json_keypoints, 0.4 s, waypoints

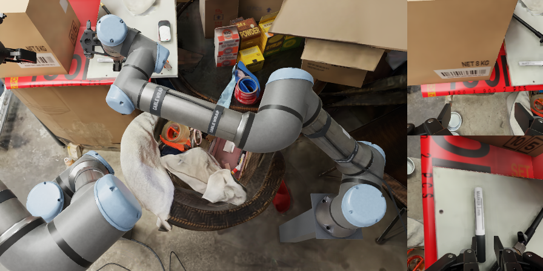R 505 306 290, 43 23 -87, 90 -3 43, 28. L 373 538 438, 48 0 -88, -1 -100 -1, 88. Camera -170 -14 1137, 40 2 -92, 1 -100 -1
{"right": {"points": [453.5, 278.3, 395.0, 483.2, 306.8, 279.7, 526.2, 305.5, 300.4]}, "left": {"points": [315.3, 537.6, 543.2, 372.3, 483.9, 437.5, 373.3, 591.5, 438.1]}}

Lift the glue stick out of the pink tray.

{"right": {"points": [366.9, 208.2, 380.0, 377.9, 234.5, 261.0, 421.3, 218.2, 270.9]}}
